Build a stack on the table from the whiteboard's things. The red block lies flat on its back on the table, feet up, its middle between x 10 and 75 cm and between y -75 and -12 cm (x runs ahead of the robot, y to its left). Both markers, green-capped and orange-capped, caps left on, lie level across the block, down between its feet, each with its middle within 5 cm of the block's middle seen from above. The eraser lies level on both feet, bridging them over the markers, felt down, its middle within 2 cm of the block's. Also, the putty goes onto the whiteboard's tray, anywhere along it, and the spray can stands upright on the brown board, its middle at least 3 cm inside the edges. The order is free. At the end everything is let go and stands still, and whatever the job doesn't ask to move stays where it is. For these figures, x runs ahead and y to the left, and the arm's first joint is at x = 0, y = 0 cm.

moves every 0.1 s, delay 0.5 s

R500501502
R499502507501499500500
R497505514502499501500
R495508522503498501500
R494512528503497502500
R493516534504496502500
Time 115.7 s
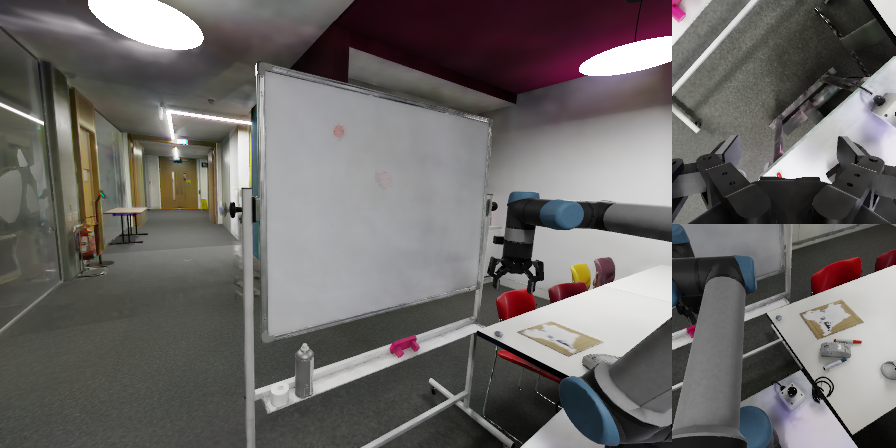C508 R641579453501600500597499477085

R491519540505495502500
R489522545506495502500
R488526548506494502500
R487529550507494503500
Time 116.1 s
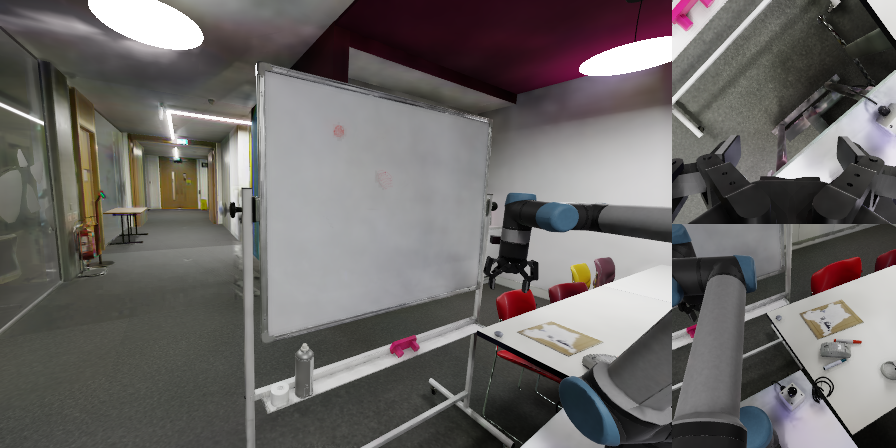C508 R640581460500600504598501479085

R486532551507493503500
R485535552508492503500
R484539552509492502500
R483541551509492502500
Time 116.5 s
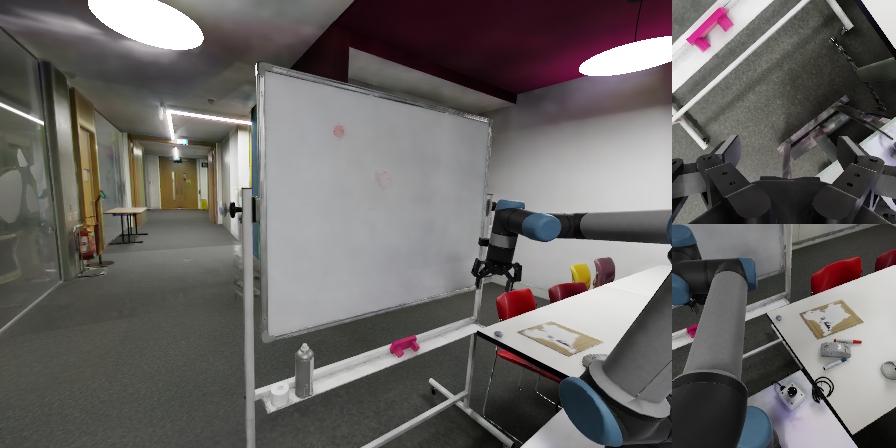C508 R636588476496599512599506485085

R483543548509491502500
R483545545510491503500
R482547542511491503500
R482548538511491502500
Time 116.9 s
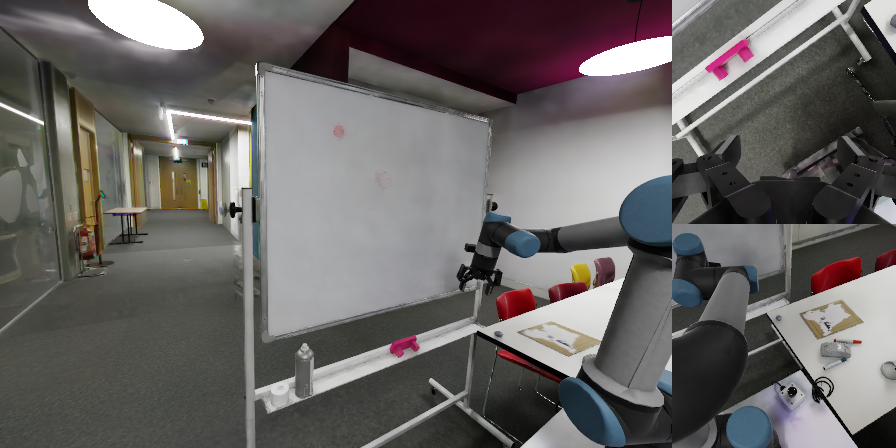C508 R631599496491597523599510495085

R482549534510490501500
R483549528510490501500
R483548523510491501500
R483547518511491501500
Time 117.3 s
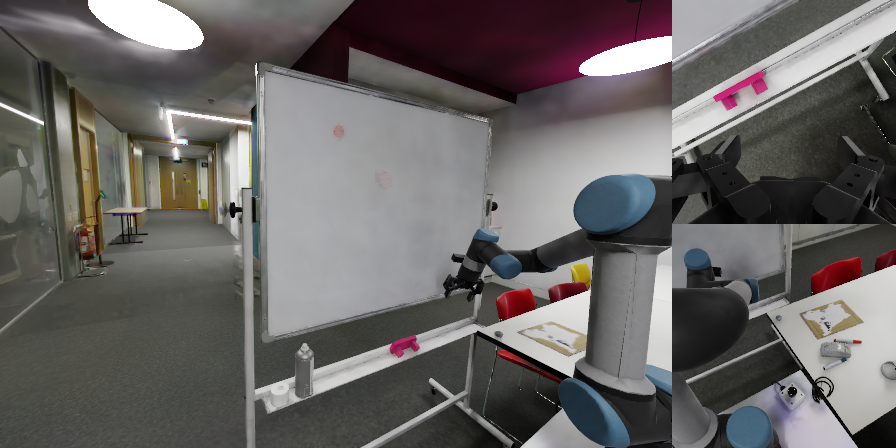C508 R624614514485592535599514507085

R484546514511491501500
R485545508510491501500
R486543504510492500500
R487540500510492500500
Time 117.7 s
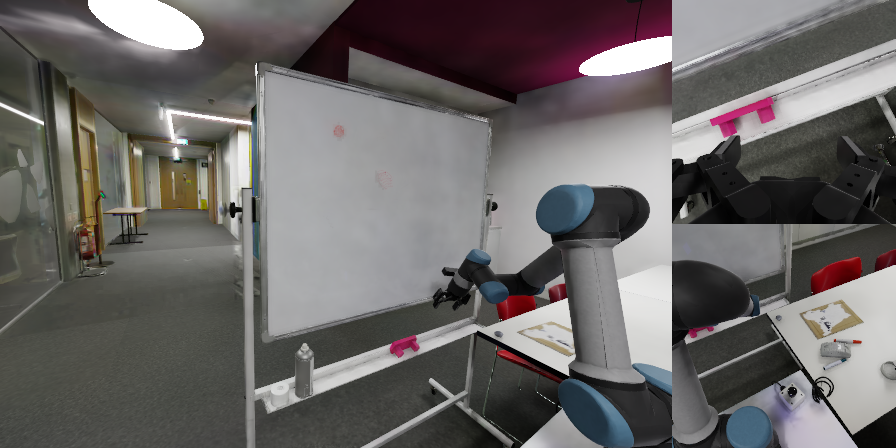C508 R618630527478586546597513521085

R488538496509492500500
R489535493508493500500
R490532491508494499500
R491528490508494499500
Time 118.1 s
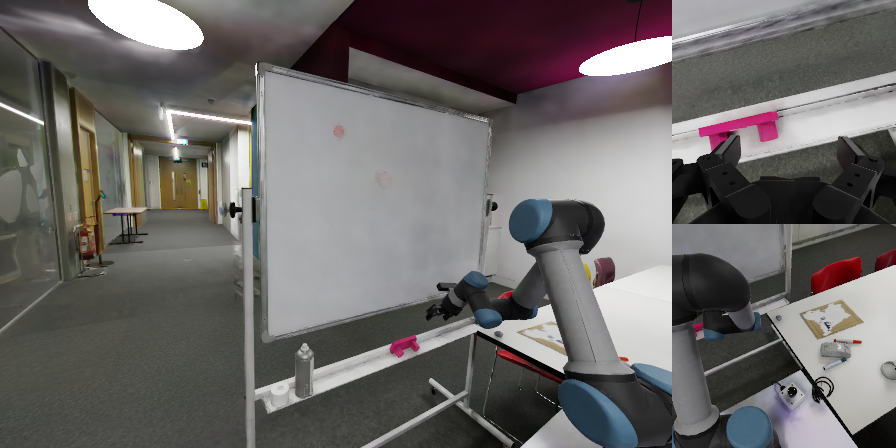C508 R613645532472579555594510533085

R493525489506494500500
R494521489505495500500
R495518489504496500500
R496515490504497499500
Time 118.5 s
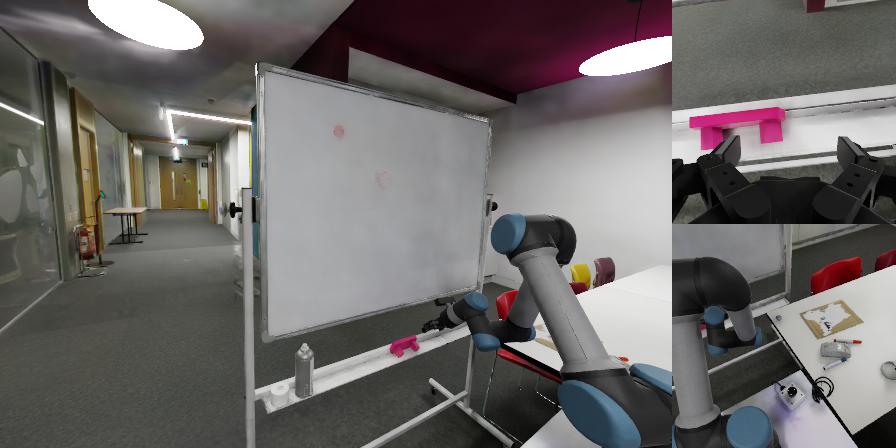C508 R609657531467571562591506542085

R497512491502498499500
R498508494
R499505496
R499504497
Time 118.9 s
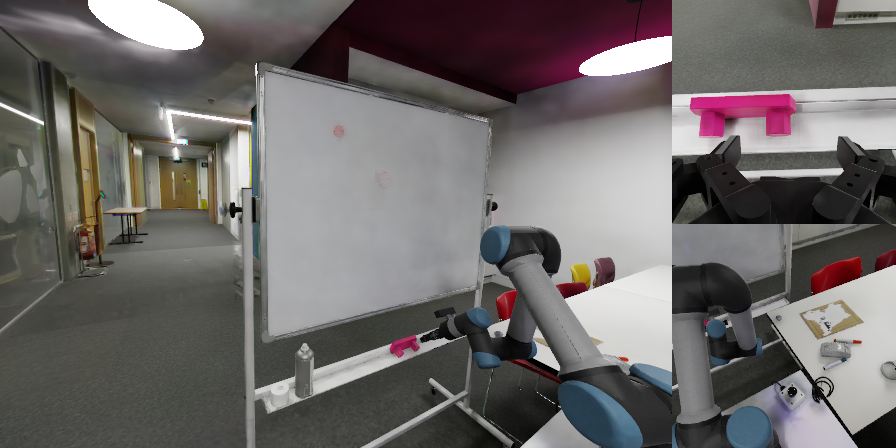C508 R607664528463566566588502548085

R499504497
R499503497
R500502498
hold
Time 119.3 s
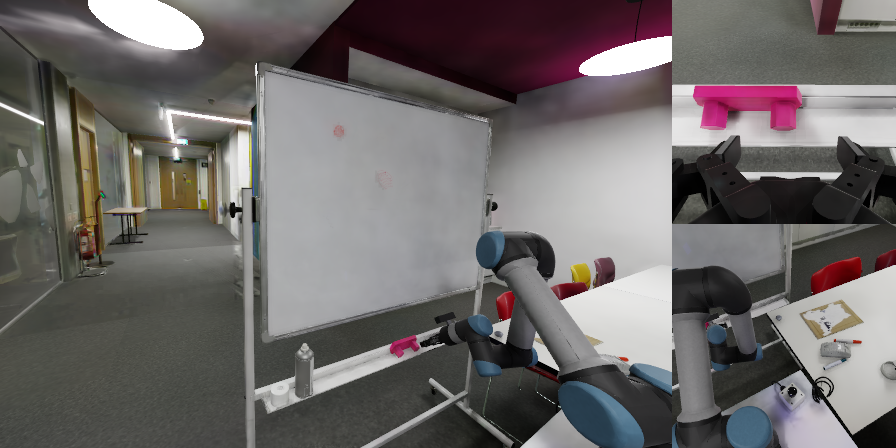C508 R606666527462564567587500549085

hold
hold
hold
R495508509
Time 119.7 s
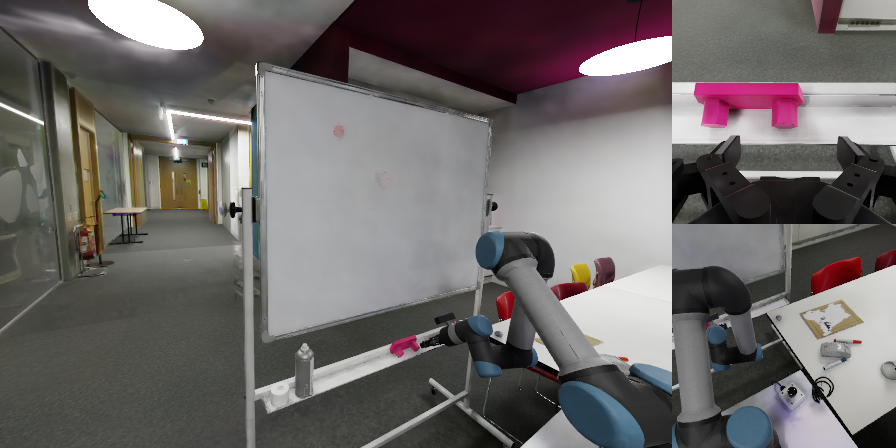C508 R606667526462565566587500549085

R483524529
R472538545
R474536541
R486519521
R496505505
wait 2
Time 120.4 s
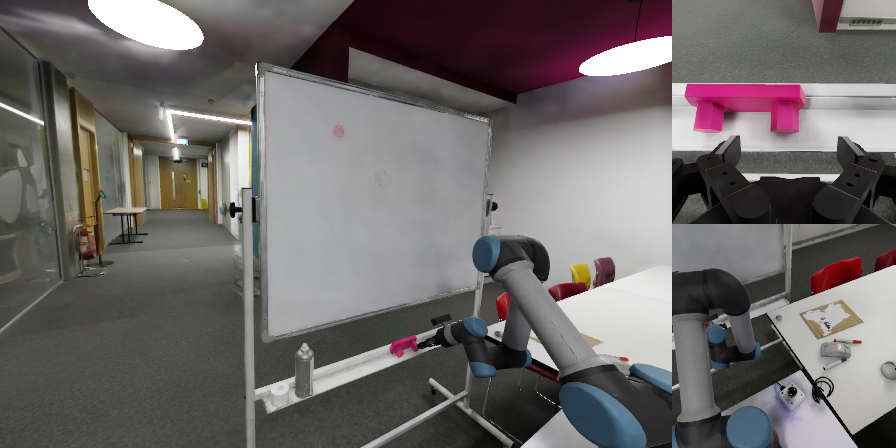C508 R601674534462565566587500549085

hold
hold
R500499501501500501460
R500499501501500501460
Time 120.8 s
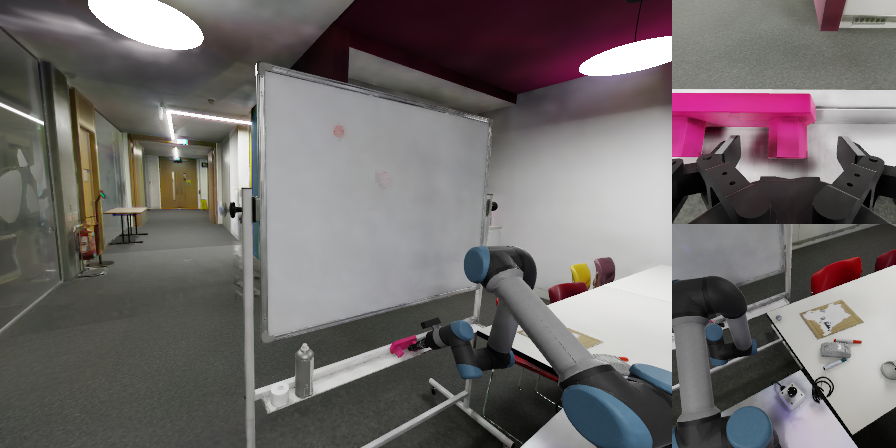C508 R597679539462565566587500549085

R500499501500500500460
R500500501500500500460
R500499501500500500460
R500499500501500500460
R501498499500500500466
R501498500500500500466
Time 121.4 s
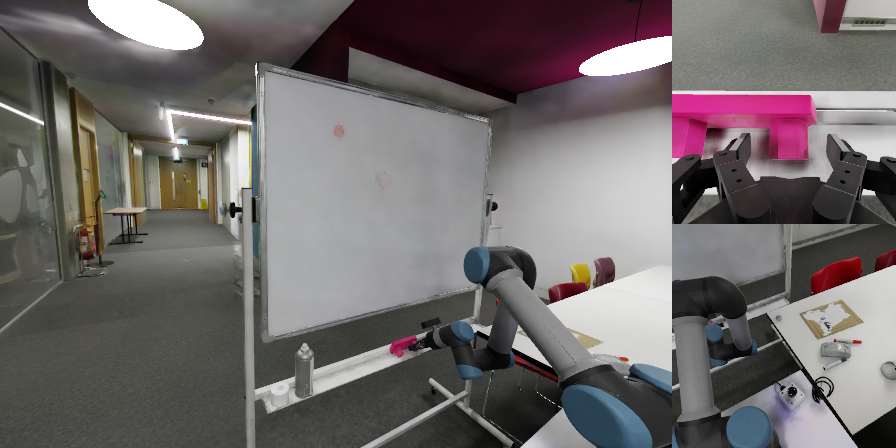C508 R597679539462564566587500549053

R502493497500500500466
R503488496
R504483495
R504483495
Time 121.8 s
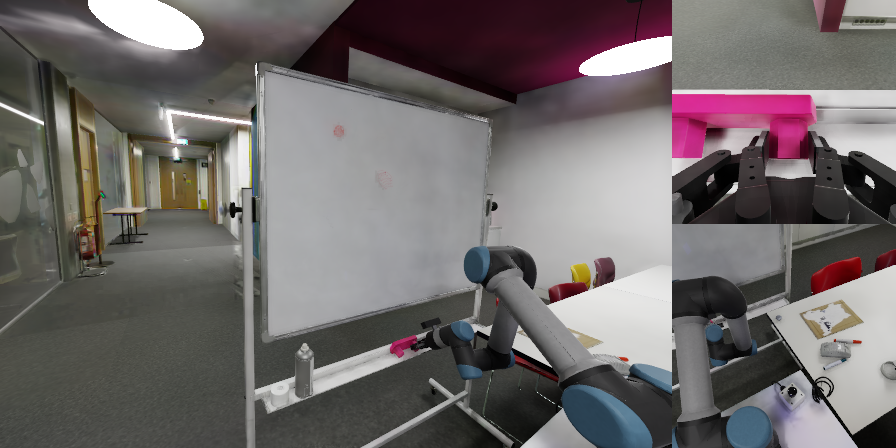C508 R597679539462564567587500549034

R504484495
R503489498
R502494500
R501498501
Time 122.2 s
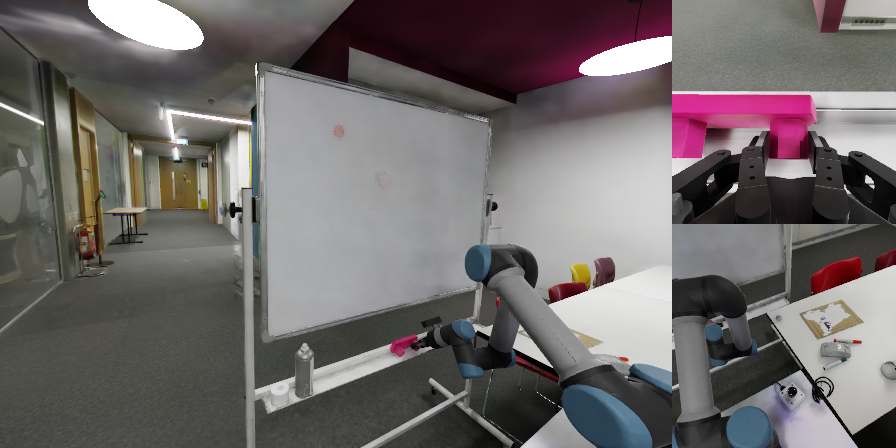C508 R598676538462564566587500549034

R501498501
R501498501
hold
hold
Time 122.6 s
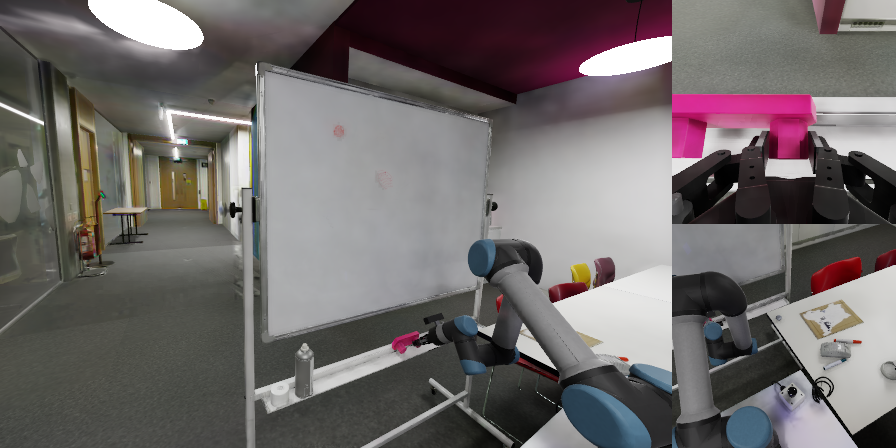C508 R598672536462564567587500549034

hold
hold
R502499501
R508497504501500496490
R517494508502500491490
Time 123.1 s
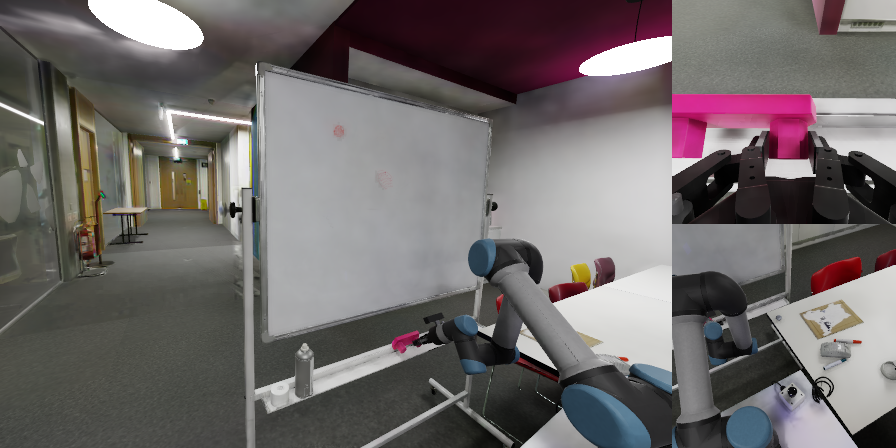C508 R599672537462564567587500549034

R527490512503499486490
R536486514504499482490
R544483515504498478490
R551480515503498475490
R557477513501497472490
R561474511500496470490
R564472507498496468490
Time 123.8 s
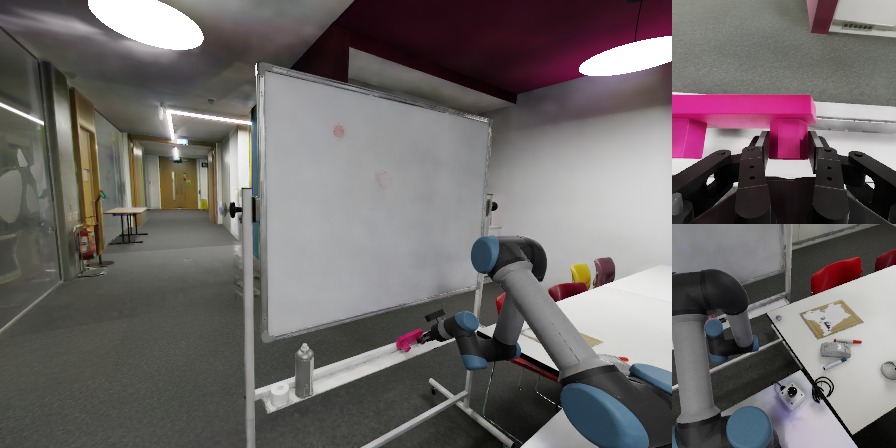C508 R607669540471567569585485550034

R566470504496495468490
R567468499494495468490
R566467495493495469490
R563467491491495470490
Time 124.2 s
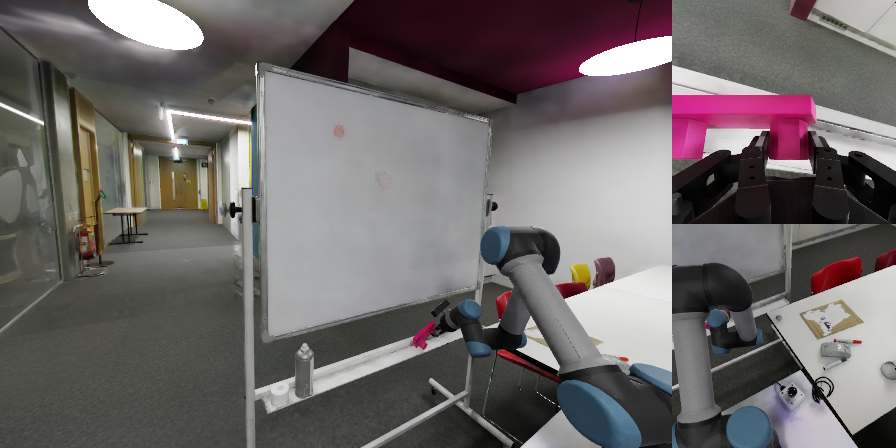C508 R627661546493571570573456552034

R559468489489495472490
R554470487488495474490
R548472486489496477490
R541475485490496480490
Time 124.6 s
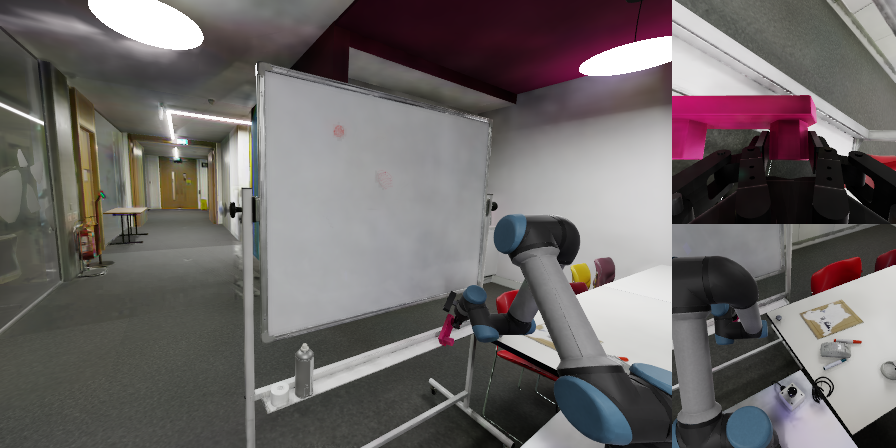C508 R651649546518573566547434559034

R533479487491497484490
R525485490493498488490
R515491494495499493490
R507496497498500497490
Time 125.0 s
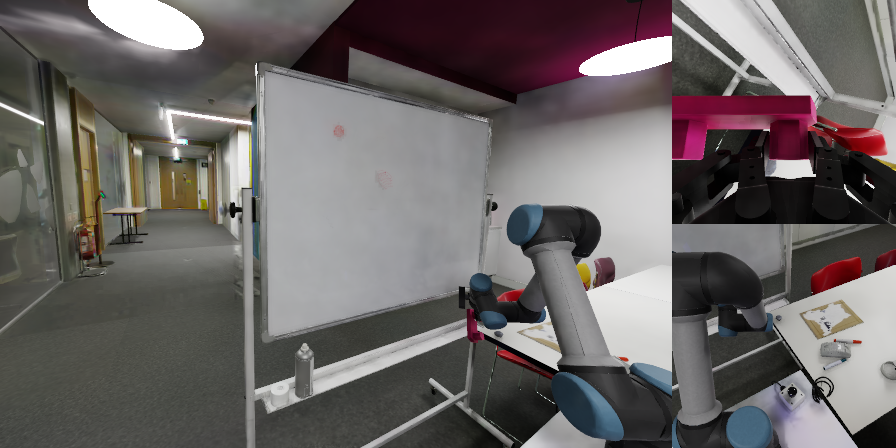C508 R672638542539572558519432571034

R502499499
hold
hold
hold
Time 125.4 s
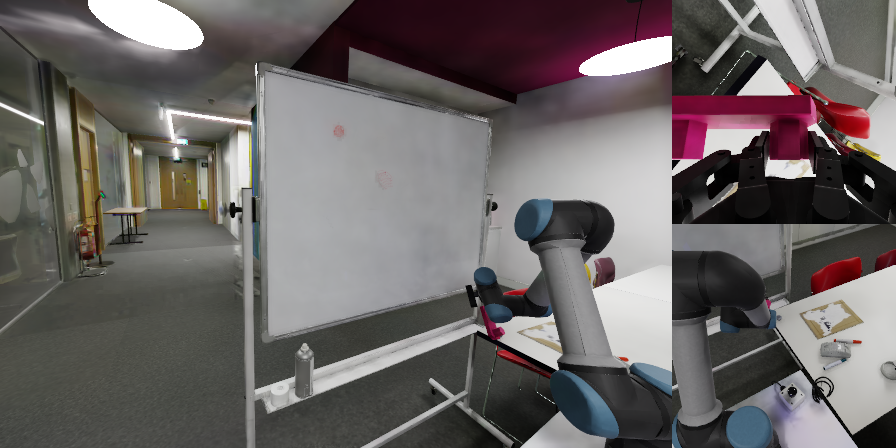C508 R682631539549569553506437577034

R503502499499500499490
R512508496496499495490
R525515493491498489490
R537523488486497483490
R544527484482496479490
R548529479479496478490
R549530475476496478490
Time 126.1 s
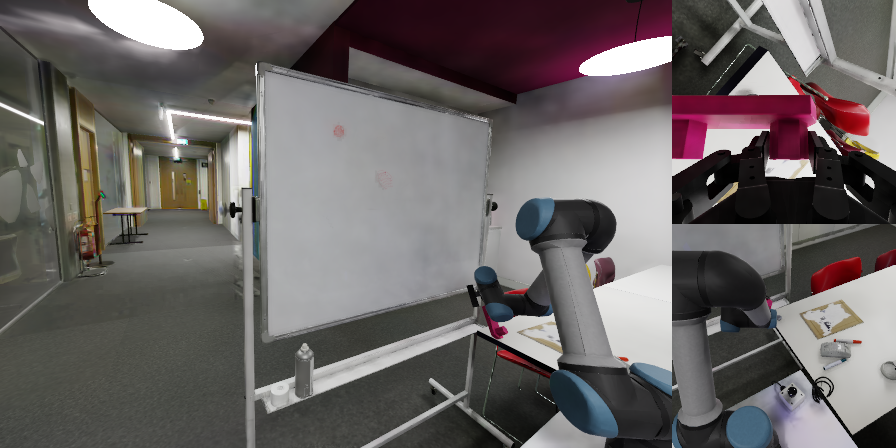C508 R683631538550569552504438578034

R547528472475496479490
R542525472476497481490
R536521474478498484490
R527517479482499488490
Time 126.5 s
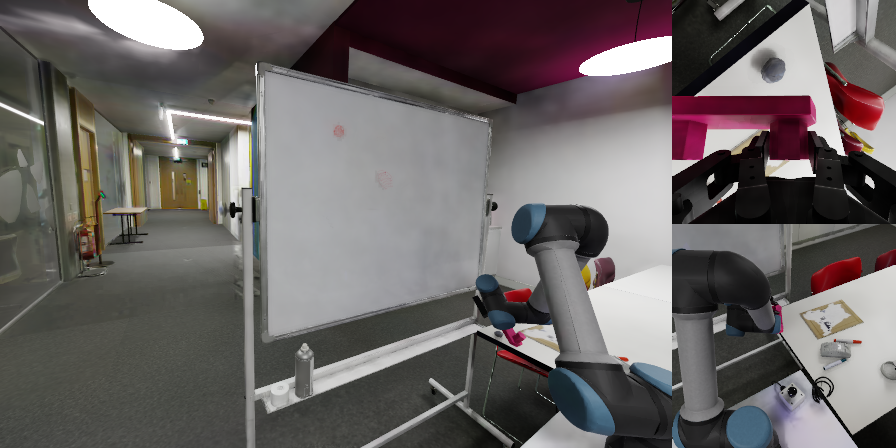C508 R698640533565564541487456589034

R517511486488499493490
R507506494495499497490
R502503499
R500502500
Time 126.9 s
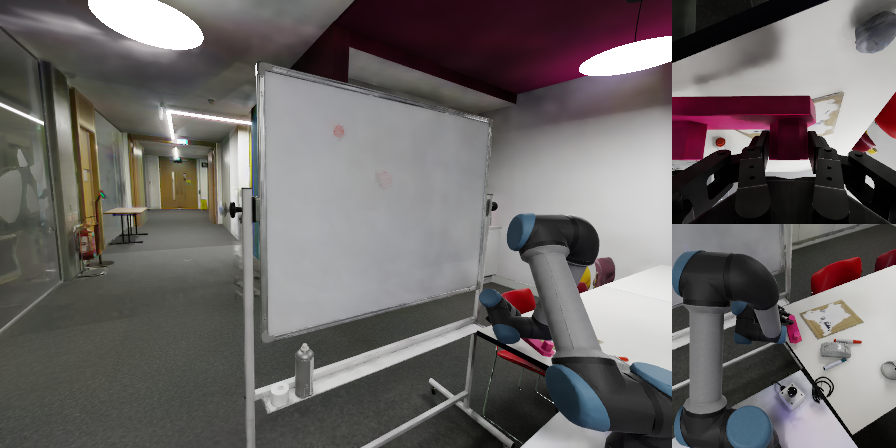C508 R716649522580555524476492597034

R500502500
R500502499
R500502500
hold
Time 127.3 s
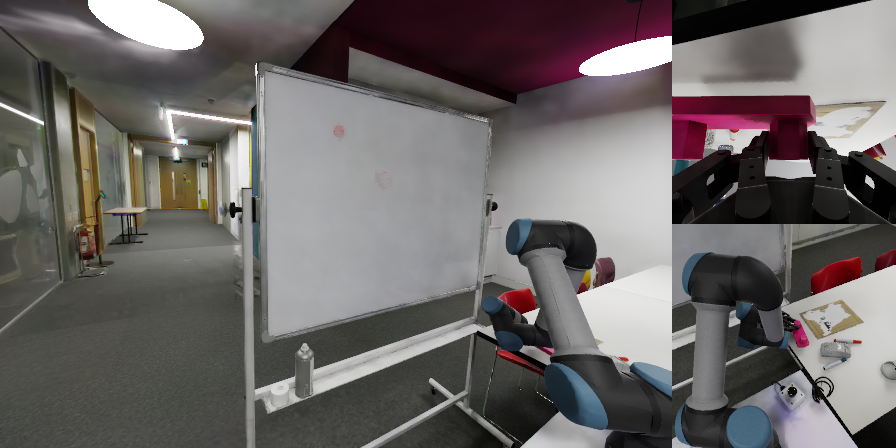C508 R719650520582553522475499597034

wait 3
R500506500
R500516500
R500520500
R500513500
R500504500
hold
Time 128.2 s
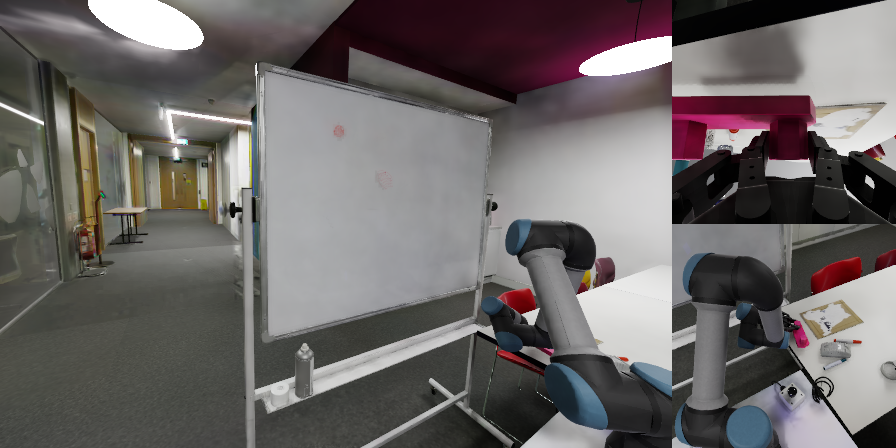C508 R719651520582553521475500597034

hold
hold
R500499500500500500520
R500499500500500500520
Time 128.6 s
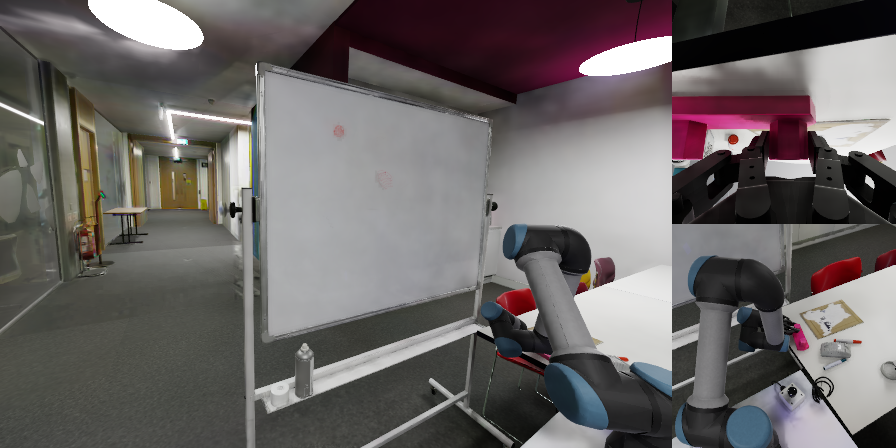C508 R719656520582553521475500597034

R500493500500500500520
R500487500500500500513
R500482500
R500482500
R500487500
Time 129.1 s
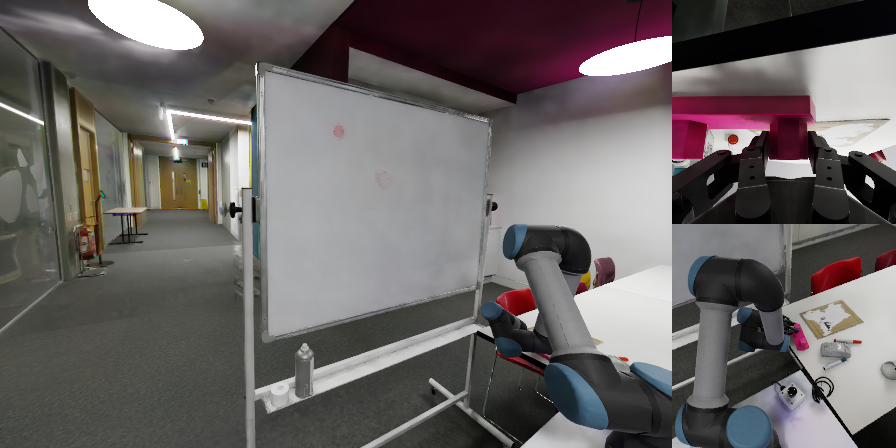C508 R719656520582553521475500597041

R498487500507505502500
R497487499514509503500
R496483499519512505500
R495483499519512504500
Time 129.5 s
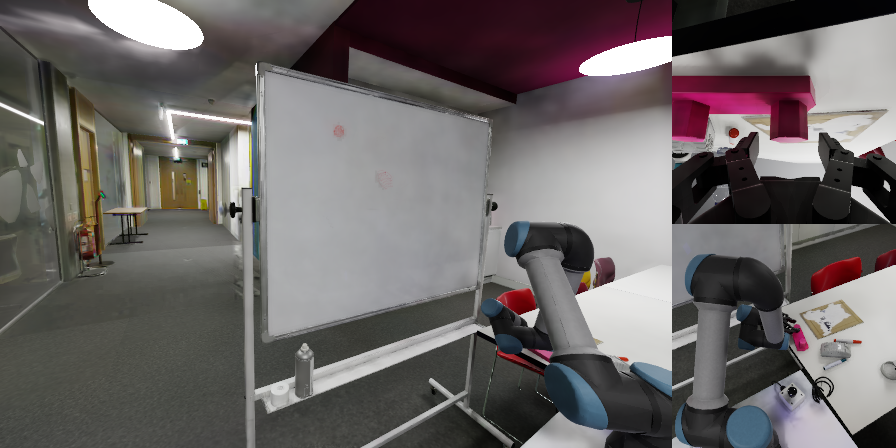C508 R719652520582553521475500597054

R495482499519512505500
R494483499519512504500
R495483499519512505500
R494483499519512504500
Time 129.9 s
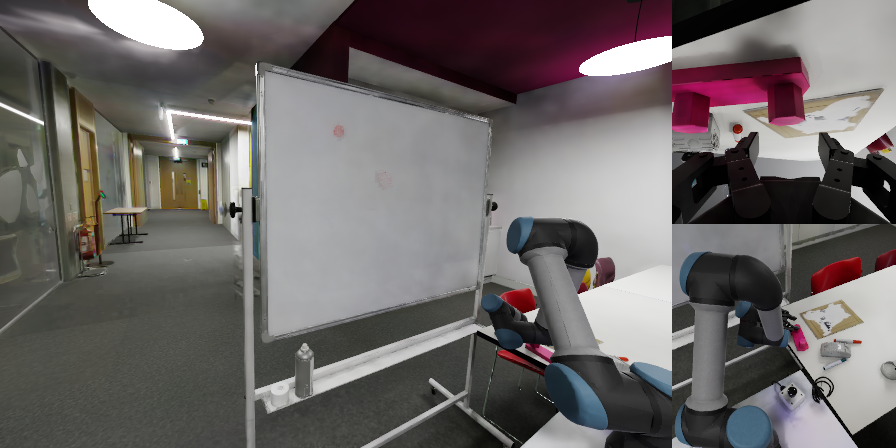C508 R718647520582553521484486598054

R496488499531520507500
R497494499543527510500
R499498500552533512500
R498498500552532512500
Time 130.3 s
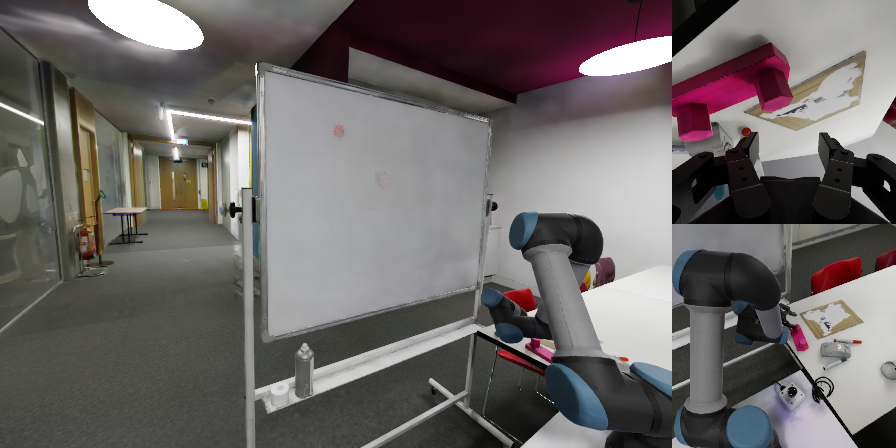C508 R717641519582553521503460592054

R499498500533521508500
R499499500513508504500
hold
hold
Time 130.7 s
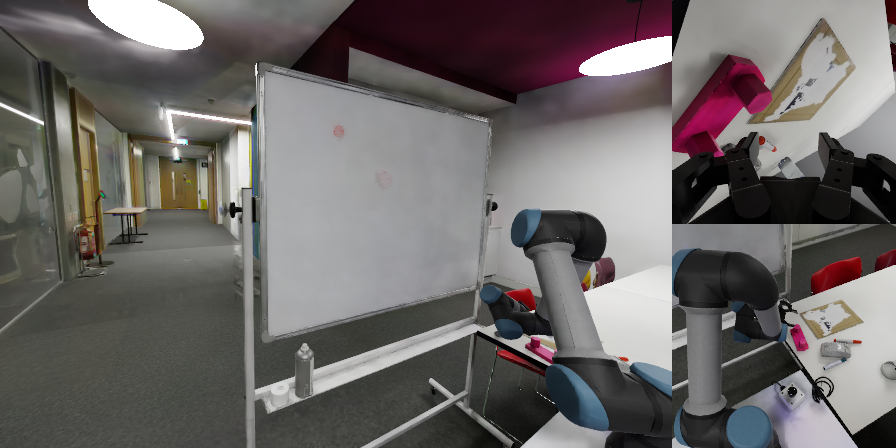C508 R716639519582553521532427561054

R499498500
R499498500
hold
hold
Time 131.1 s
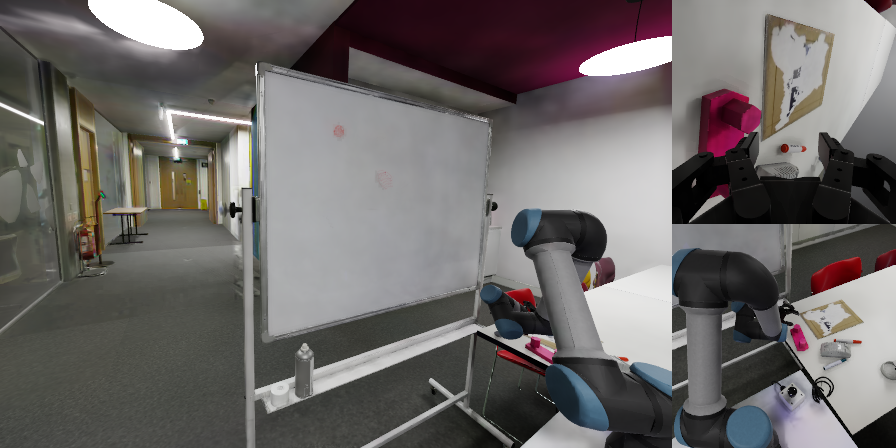C508 R716639519582553521546417532054

hold
R504501499501501501500
R516503496502505505500
R534506489505512512500
